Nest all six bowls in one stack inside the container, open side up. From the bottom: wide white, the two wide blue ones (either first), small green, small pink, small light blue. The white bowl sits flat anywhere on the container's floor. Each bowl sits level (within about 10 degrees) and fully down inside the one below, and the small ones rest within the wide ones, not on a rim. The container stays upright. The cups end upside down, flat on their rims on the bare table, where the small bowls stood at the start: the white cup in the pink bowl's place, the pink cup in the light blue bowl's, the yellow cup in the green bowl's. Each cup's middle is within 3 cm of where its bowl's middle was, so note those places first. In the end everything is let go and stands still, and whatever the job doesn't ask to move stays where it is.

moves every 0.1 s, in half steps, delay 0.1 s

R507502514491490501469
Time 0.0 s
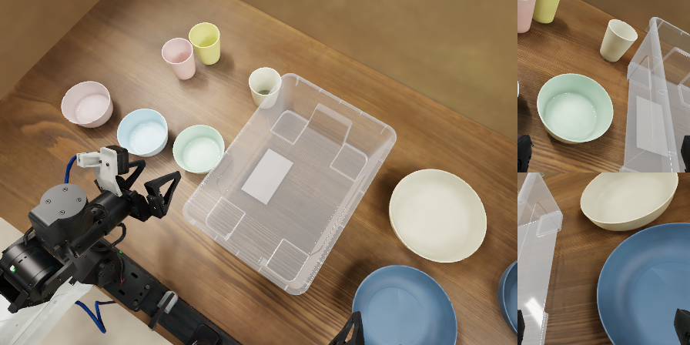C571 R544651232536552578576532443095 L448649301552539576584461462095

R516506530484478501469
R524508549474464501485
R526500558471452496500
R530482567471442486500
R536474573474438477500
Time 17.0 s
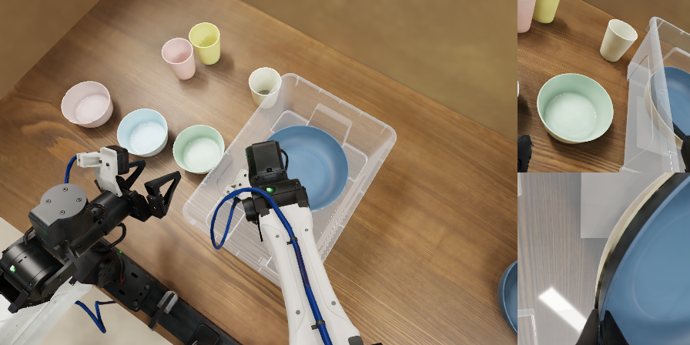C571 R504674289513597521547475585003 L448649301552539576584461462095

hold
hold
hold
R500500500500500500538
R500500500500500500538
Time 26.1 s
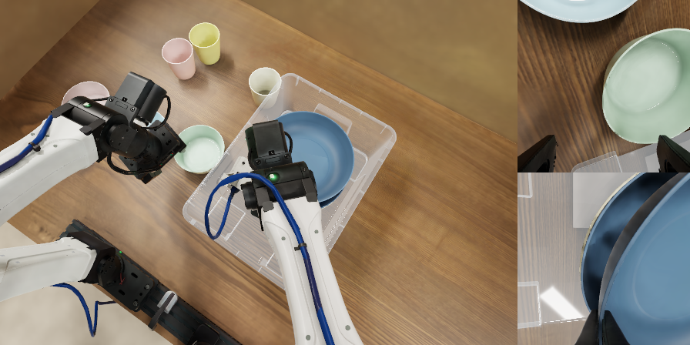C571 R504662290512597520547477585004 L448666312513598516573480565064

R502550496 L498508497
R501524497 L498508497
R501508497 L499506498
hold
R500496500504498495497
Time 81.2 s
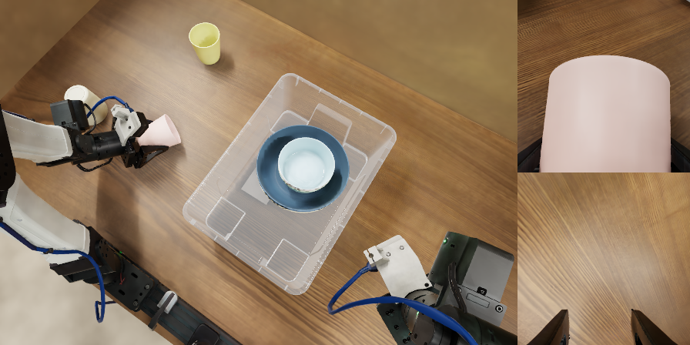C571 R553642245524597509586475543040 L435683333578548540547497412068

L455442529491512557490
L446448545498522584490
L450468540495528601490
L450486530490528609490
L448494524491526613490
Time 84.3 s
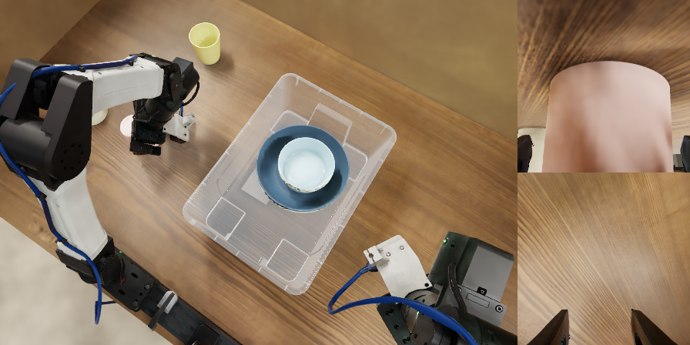C571 R553642245524597509586475543040 L420681334443582502504505400094

L500496500
L506462505
L513428508
L527400518508490480500
L544386532519480457500
L552396532525466431500
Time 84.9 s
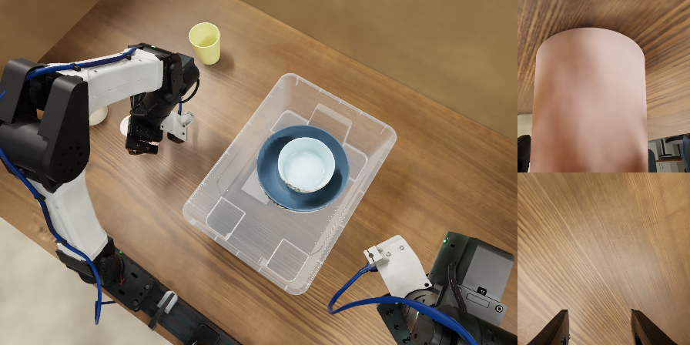C571 R553642245524597509586475543040 L421673333444583496505499400094

L555414530526458414500
L553436538526454404500
L561446553529456397500
L566452574536458397500
L568450584539460398500
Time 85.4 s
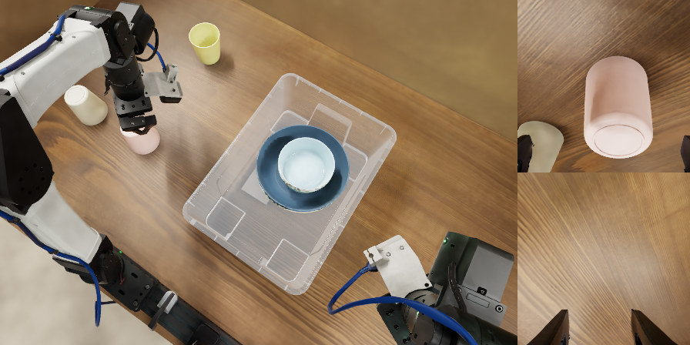C571 R553642245524597509586475543040 L427663340491600503534506406094

L566456591542462403500
L563468588539464405500
L560482590538466411500
L558490594538468415500
L558506594532472424500
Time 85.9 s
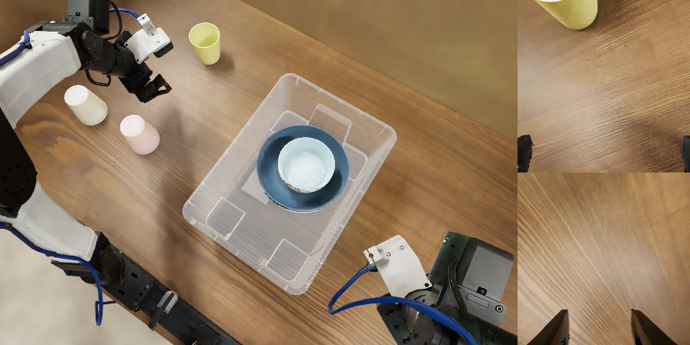C571 R553642245524597509586475543040 L437660365539581544561513422094

L558532591524476432500
L555556564503484452500
L551562542488490469500
L540534519487498482500
L524500517498500490500
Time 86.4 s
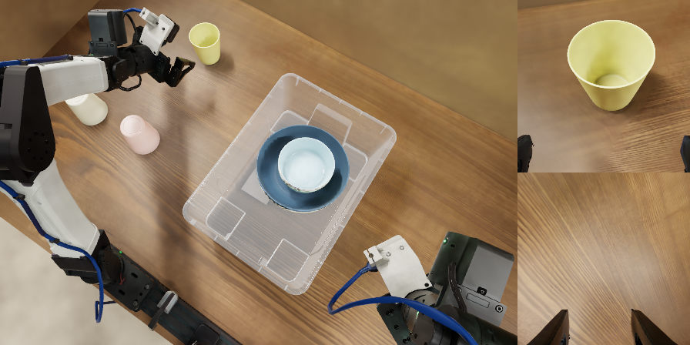C571 R553642245524597509586475543040 L447670382553558562574503433094

L508472521504500492500
L506466523508500494500
L506468523508502494500
L506470520508502494500
L506476515508502497500
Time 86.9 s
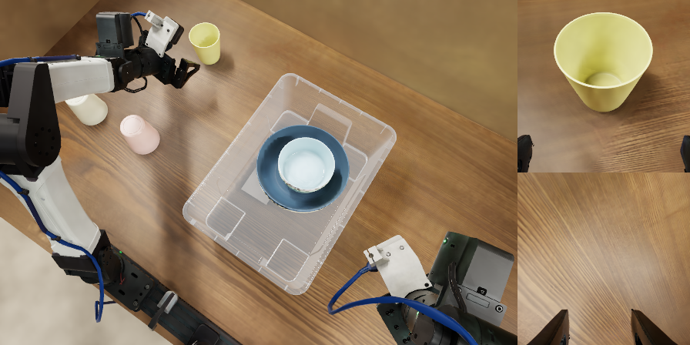C571 R553642245524597509586475543040 L449670382554558561575500434094

L503488508
L501494504
L499496503
hold
hold
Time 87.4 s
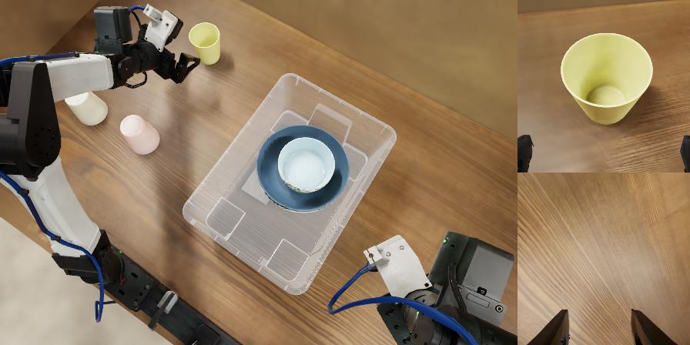C571 R553642245524597509586475543040 L449668384555556562575501433094

hold
L518518519
L536536538
L551554552
L554564553
L543554548496496501500
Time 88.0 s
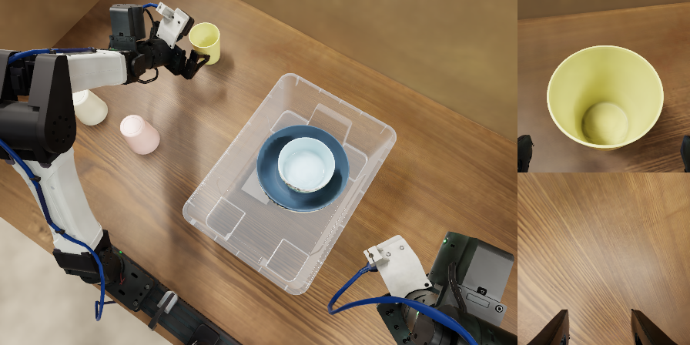C571 R553642245524597509586475543040 L456673390557555561573501432094

L532542543498494501500
L515524529498494501500
L503514515499494503500
L497506507499494503500
L498506504499494503500
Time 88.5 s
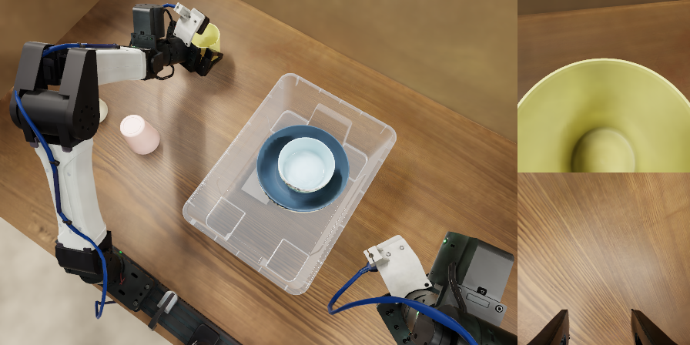C571 R553642245524597509586475543040 L461679396557555561573500432094

L498506504
L498506501
L498506501499498503460
L500506500498498501460
L500506500498500501460
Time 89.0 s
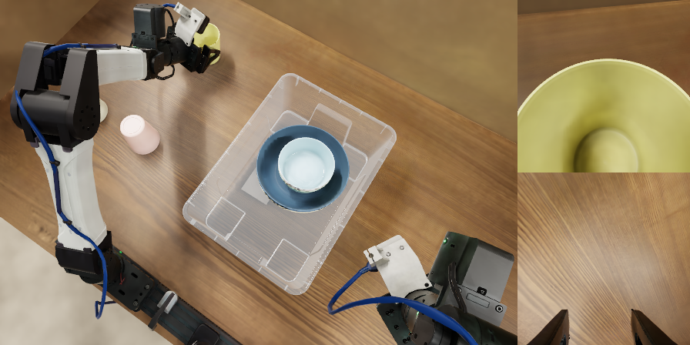C571 R553642245524597509586475543040 L461679397556555562574500433073

L499506498498500501460
L499504498498500501460
L499504498498500501460
L497474478493498505490
L496446456490496510490
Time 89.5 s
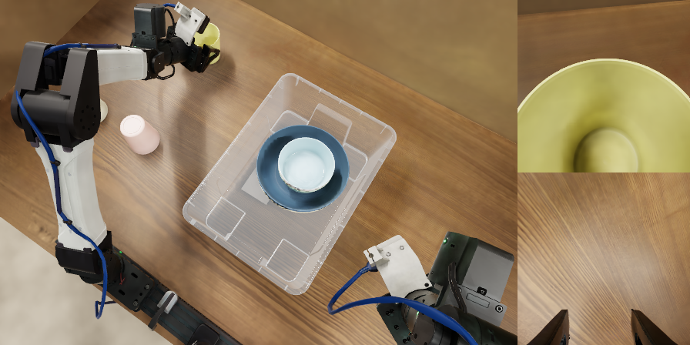C571 R553642245524597509586475543040 L461679397555556562575500433071

L491432416469486526490
L487428390457478540490
L481424382454472546490
L474426392457470547490
L465440397459466546490
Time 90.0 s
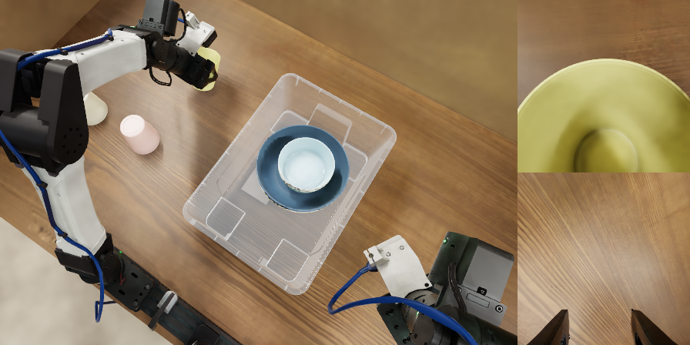C571 R553642245524597509586475543040 L460676372533587536580494440071

L463452394459466543490
L467468389454464539490
L471478388450464537490
L480490397444462534490
L484512397435462533490
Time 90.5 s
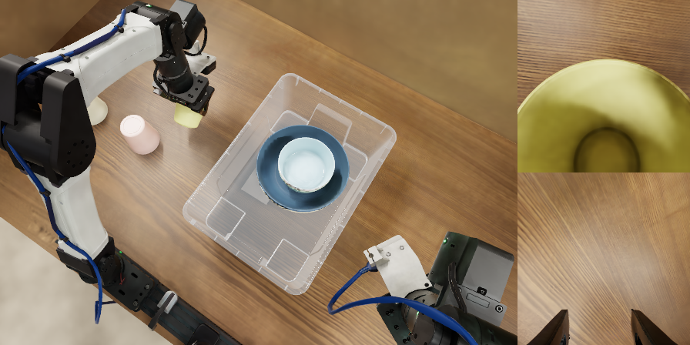C571 R553642245524597509586475543040 L454670344500600496590498456071

L490544412438466526490
L495558426448470519490
L503556459470478509490
L507548478487486502490
L506526488496490498490
